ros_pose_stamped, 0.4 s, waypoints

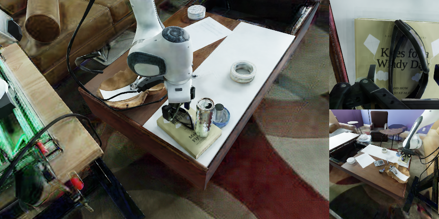R 454 -218 60, -1 2 -100, 100 8 -1, 77. Camera 148 -593 716, 34 52 -79, 76 -65 -10
pose: {position: {x: 0.4540, y: -0.2180, z: 0.0599}, orientation: {x: -0.677, y: -0.736, z: -0.003, w: 0.011}}
gripper: {position: 0.0771}

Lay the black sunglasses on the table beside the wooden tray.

pose: {position: {x: 0.4574, y: -0.2224, z: 0.0495}, orientation: {x: -0.677, y: -0.736, z: 0.000, w: -0.001}}
gripper: {position: 0.0173}
